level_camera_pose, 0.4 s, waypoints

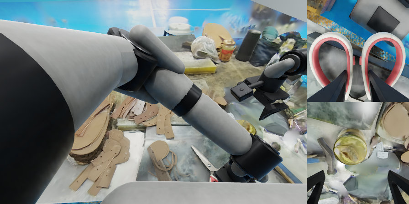R 333 368 345, 0 100 0, -29 0 96, 89. L 230 509 151, 0 100 -1, -85 0 -53, 30. Base. Camera 542, 1 71 71, 100 -1 0
R583592336500600500471500596089 L557627288500600499415500447030 B500500500

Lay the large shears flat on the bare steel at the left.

L558618288501600500415501447000
